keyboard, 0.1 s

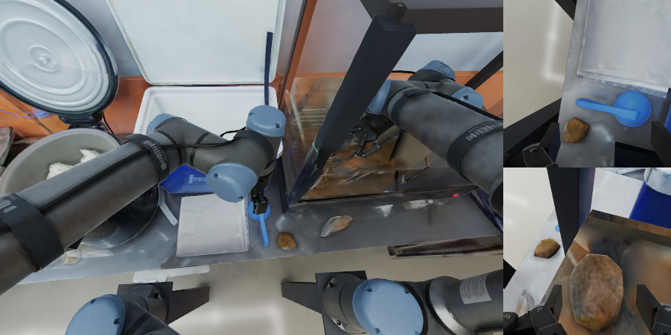R 311 589 382, -58 76 -29, -46 -1 89, 68. L 17 618 218, -7 98 -18, -29 15 95, 79. Camera 942, 2 88 47, 100 -3 0

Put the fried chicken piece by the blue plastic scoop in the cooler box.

R> x1 L> f14 s24 e2 j1 x1
